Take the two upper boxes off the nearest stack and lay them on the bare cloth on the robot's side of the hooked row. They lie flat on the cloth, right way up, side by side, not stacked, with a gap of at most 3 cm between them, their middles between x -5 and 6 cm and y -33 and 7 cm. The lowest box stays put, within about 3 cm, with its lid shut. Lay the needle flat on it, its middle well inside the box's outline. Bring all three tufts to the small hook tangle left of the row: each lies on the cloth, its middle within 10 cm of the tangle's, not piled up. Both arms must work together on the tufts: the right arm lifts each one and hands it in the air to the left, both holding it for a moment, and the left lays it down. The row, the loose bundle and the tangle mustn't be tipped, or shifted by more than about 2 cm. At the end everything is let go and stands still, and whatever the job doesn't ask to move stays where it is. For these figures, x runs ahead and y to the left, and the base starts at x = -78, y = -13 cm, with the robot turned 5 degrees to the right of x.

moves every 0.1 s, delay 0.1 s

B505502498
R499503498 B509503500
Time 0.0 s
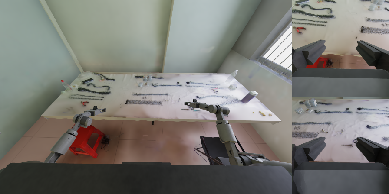C546 R611689411500568573600500500075e614641272 L379701400500569573600499501075e377643260 E500547

R499503498 B514504502
R499502499 B517506502
B519506503
B519506503
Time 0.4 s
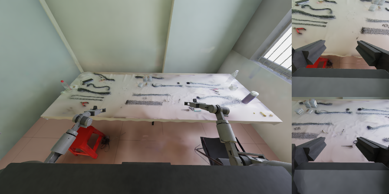C546 R611689411500568573600500500075e614641273 L379701400500569573600499501075e377643260 E500547

B519506503
B519506504
B518507504
B518507504
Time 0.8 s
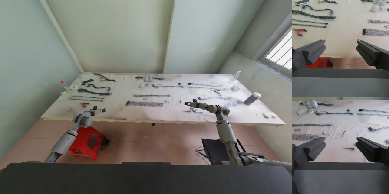C546 R614687410500568573600500500075e616639271 L381699401500569573600499500075e378641261 E500547

B518507504
B519506504
B519506504
B519506504
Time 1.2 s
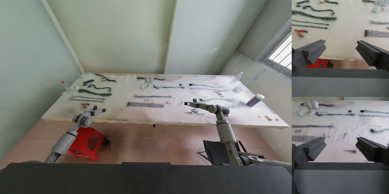C546 R610688410500568573600500500075e613640271 L378701399500569573600499501075e376642259 E500547

B519506504
B519506504
B519506504
B518507504
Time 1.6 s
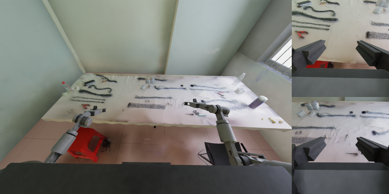C546 R615691406500568573600500500075e618643268 L383704396500569573600499500075e381645256 E500547

B518507503
B518507503
B519506504
B519506504
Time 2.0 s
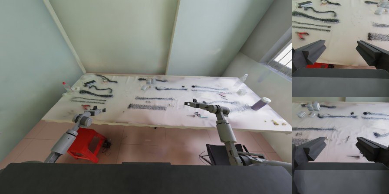C547 R611687412500568573600500500075e614640273 L379700401500569573600499500075e377642261 E500547

B519506504
B519506504
B519506504
B519506504
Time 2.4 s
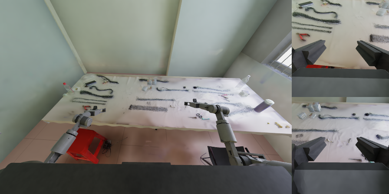C546 R612689411500568573600500501075e615641272 L379701400500569573600499501075e378643259 E500547

B518506504
B518507503
B518507503
B519507504
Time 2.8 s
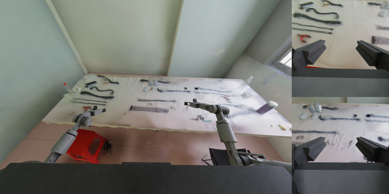C546 R613690412499568573600500501075e618642273 L381702399499569573600499501075e380644259 E500547

B519506504
B519506504
B519506504
B519506504
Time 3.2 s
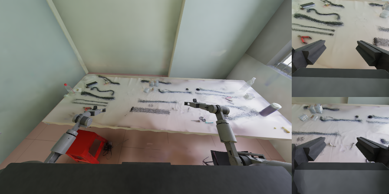C547 R612689407500568573600500500075e615642268 L380702396500569573600499501075e378644256 E500547

B518506504
B518506504
B518507504
B519507504
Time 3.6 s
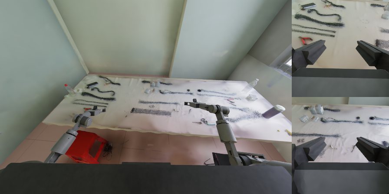C546 R612689409499568573600500501075e616641270 L380702397500569573600499501075e379643257 E500547

B519507504
B519506504
B519506504
B519506503
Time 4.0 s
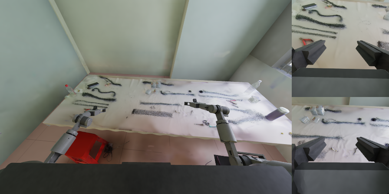C546 R614688409500568573600500501075e617640271 L381700398500569573600499501075e380642258 E500547

B519506503
B519506504
B518506504
B518506504
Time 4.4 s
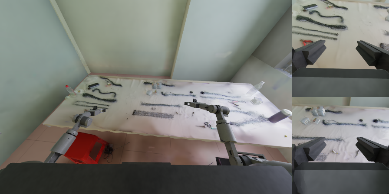C546 R614687407501568573600500499075e616639268 L382699399501569573600499500075e378641259 E500547

B518507504
B519507504
B519507504
B519506504
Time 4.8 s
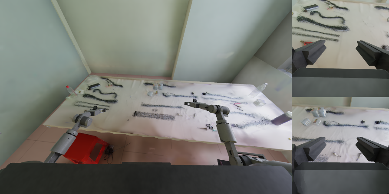C546 R615687409500568573600500500075e617639270 L382699399500569573600499500075e380641259 E500547

B519506504
B519506504
B519506504
B519506504
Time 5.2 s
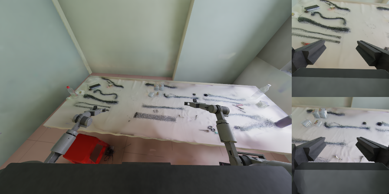C546 R615688413499568573600500501075e619640274 L382701400499569573600499501075e381642260 E500547

B518506503
B518506503
B518506504
B518507504
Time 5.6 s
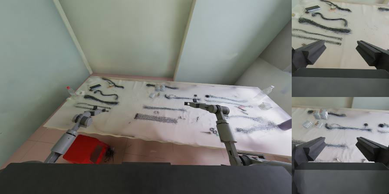C547 R615687410500568573600500500075e617640271 L383700401500569573600499500075e380642261 E500547

B519507504
B519507504
B519506504
B519506504
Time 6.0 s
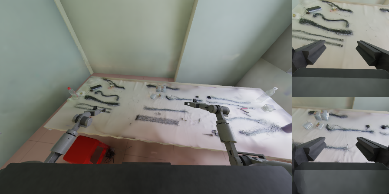C546 R613687410499568573600500501075e617639271 L381699397499569573600499501075e380641257 E500547

B519506504
B519506504
B519506504
B519506504
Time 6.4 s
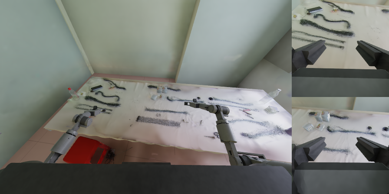C547 R612687407500568573600500500075e615640269 L380700397500569573600499500075e378641257 E500547

B518506504
B518506503
B518507503
B519507504
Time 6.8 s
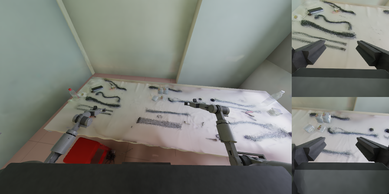C546 R613689410500568573600500500075e616642271 L381702400500569573600499500075e379644260 E500547

B519507504
B519506504
B519506504
B519506504
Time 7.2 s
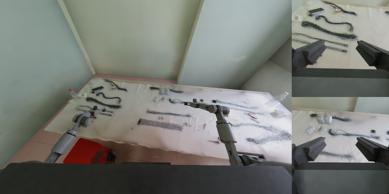C546 R612688409499568573600500501075e616641270 L380701397500569573600499501075e379643257 E500547

B519506504
B519506504
B519506504
B518506504
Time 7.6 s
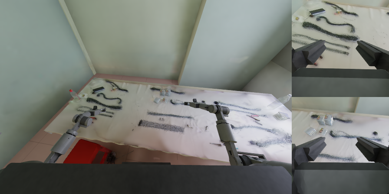C547 R618694405500568573600500501075e621647266 L385707394500569573600499501075e384649254 E500547

B518506503
B518506503
B519506504
B519507504
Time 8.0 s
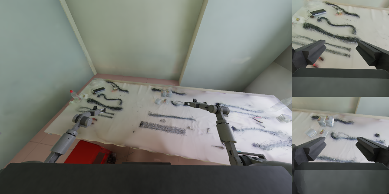C546 R611692413500568573600500500075e613644274 L378705403500569573600499500075e376646263 E500547

B519507504
B519507504
B519506504
B519506504
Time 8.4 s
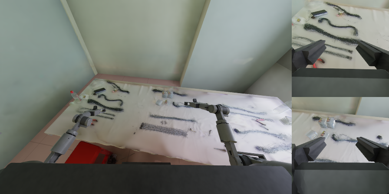C546 R617690408500568573600500500075e619642269 L384702399500569573600499500075e382644259 E500547

B519506504
B519506504
B518506504
B518506503
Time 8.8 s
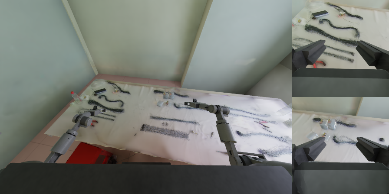C546 R612686412498568573600500503075e619638273 L380699394498569573600499504075e383640254 E500547

B518506503
B519506504
B519506504
B519506504
